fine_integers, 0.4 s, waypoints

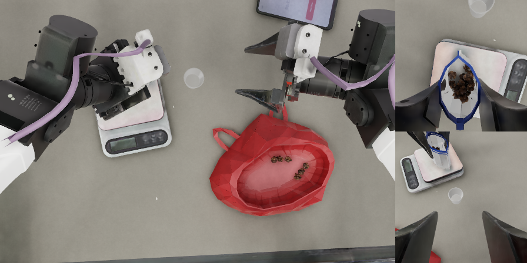R 417 -128 145, 19 92 -34, 98 -20 1, 68. L 399 72 75, 27 -58 -77, -91 -42 -1, 46. Camera 302 0 706, 2 -9 -100, 2 -100 9
41704,-12783,14519,-16310,-13463,-11514,6797,39907,7185,7547,22342,-14299,8183,4589

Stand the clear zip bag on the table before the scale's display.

41720,-12695,14081,-16342,-13374,-11395,6872,39831,7380,9160,22332,-14304,8218,3914
